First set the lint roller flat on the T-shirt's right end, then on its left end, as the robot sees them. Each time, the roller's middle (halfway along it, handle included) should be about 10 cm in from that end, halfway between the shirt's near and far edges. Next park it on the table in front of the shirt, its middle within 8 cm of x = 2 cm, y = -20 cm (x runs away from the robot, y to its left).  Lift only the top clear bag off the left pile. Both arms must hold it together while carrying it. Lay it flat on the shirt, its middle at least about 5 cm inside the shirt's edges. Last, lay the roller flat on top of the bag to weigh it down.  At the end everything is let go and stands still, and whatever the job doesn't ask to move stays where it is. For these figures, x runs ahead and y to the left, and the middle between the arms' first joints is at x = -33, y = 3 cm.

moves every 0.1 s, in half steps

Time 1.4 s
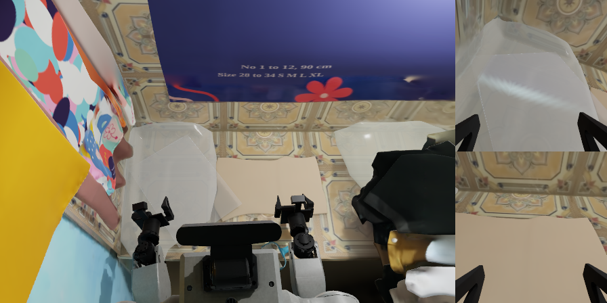C560 R560804376495535593600499506089e562794216 L435802370496533594595471514089e465794214

R498498500502498498500e502500500
R490492502504492496500e508500500
R482486501508482492500e518498499
R476480501513472487500e530498499
R472478497515466481500e540496500
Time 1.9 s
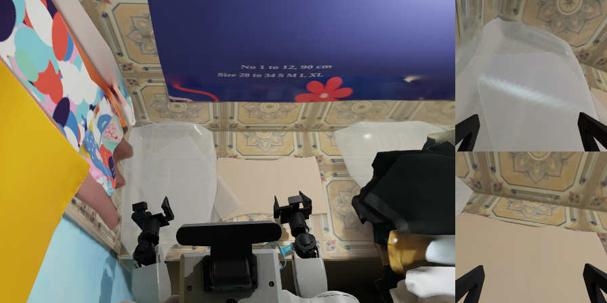C560 R556800376484529594598491520089e566794216 L435802370496533594595471514090e465794214

R462480490513458477500e546494498
R455486480513450473500e552492500
R453490470514446467500e556490501
R454506456510442460500e560488499
R458522444504438458500e562486501
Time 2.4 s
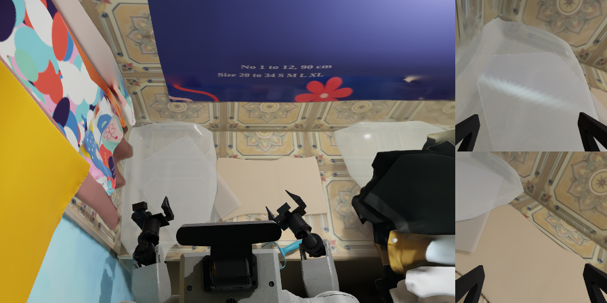C560 R544799369450530581572463558089e578792217 L435802370496533594595471514090e465794214

R469536433500436454500e564486503
R485548425496436450500e564484505
R502560418490436448500e562482507
R522564419488442445500e560482507
R542564422486446445500e556482506
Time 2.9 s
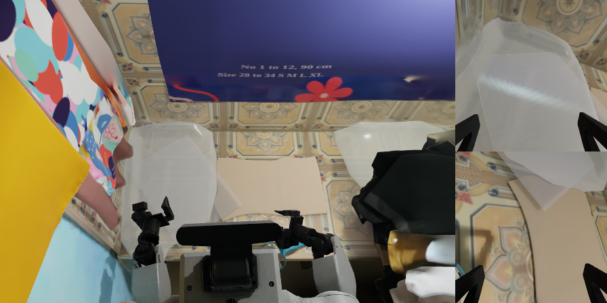C560 R544812350435562544510449586089e592788218 L435802370496533594595471514090e465794214

R553560424484450447500e552482506
R565552433484458451500e548482506
R567542443486466457500e542482504
R560532455488472463500e532486503
R548522466491478472500e524490503
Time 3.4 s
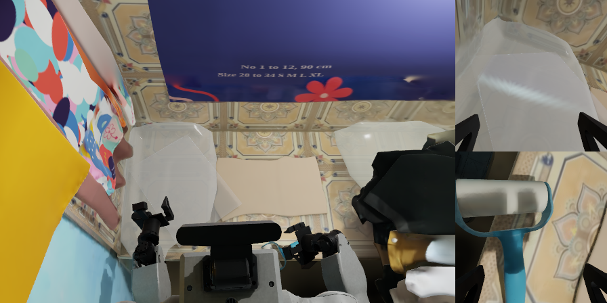C560 R559824335454587517466465587089e601785219 L435802370496533594595471514090e465794214

R527510481495488484500e516494503
R510504490496494494500e508496502
R502502494
hold
hold
hold
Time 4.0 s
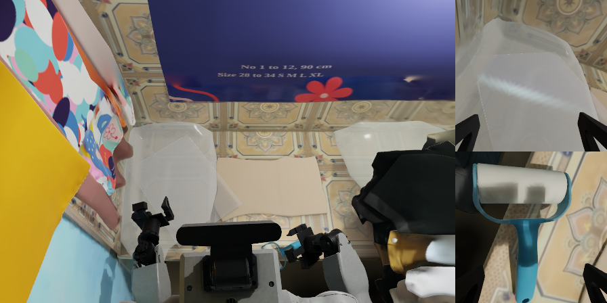C560 R562824334458590514461469587089e603784220 L435802370496533594595471514090e465794214

hold
hold
hold
R498506500500500500460
R498512502500500500460
R498512504500500500472
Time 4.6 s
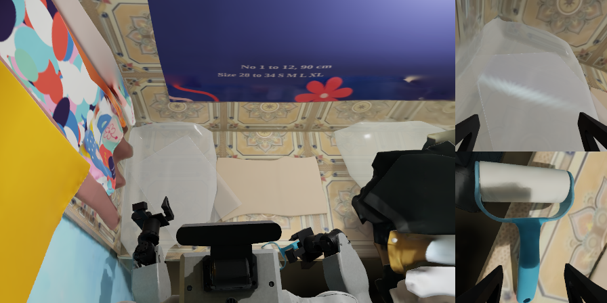C560 R562825334459590514461469587055e603784220 L435802370496533594595471514090e465794214

R496514504500502500493e512496505
R494514504e512494503
R498514504
R502514504
R496516504
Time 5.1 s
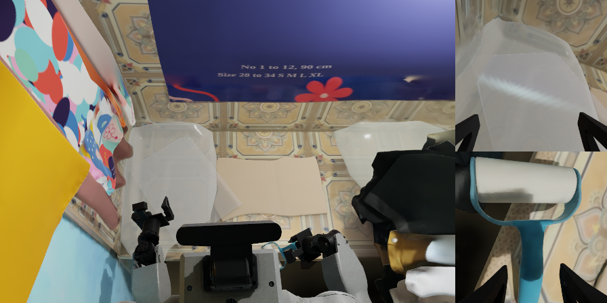C560 R562829334459590513461469587047e604784220 L435802370496533594595471514090e465794214

R498512504
R496514504
R496514506
R496514504
R496514504
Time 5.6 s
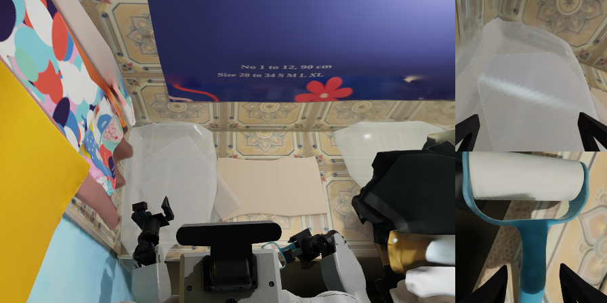C560 R562832335459590513461470587047e604784221 L435802370496533594595471514090e465794214

R496514504
R494514504
R494514506
R496514506
R496514504
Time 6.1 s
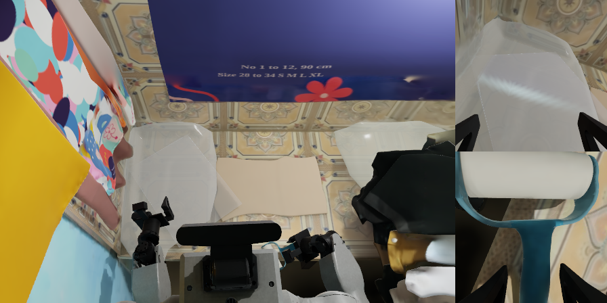C560 R562835335459590513461470587047e603785221 L435802370496533594595471514090e465794214

R496508504
R494504502
R494500502
R496500502
R496500502
hold
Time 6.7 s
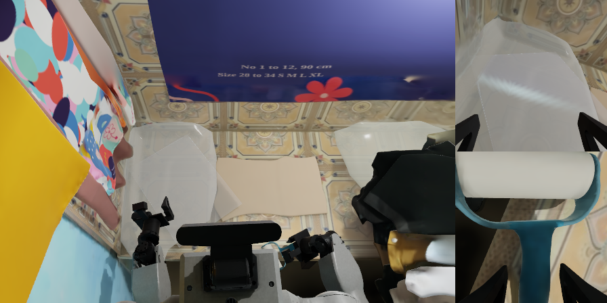C560 R561836335459590514461469587047e603785221 L435802370496533594595471514090e465794214

hold
hold
hold
hold
R500500500500500500460
R500500500500500500460
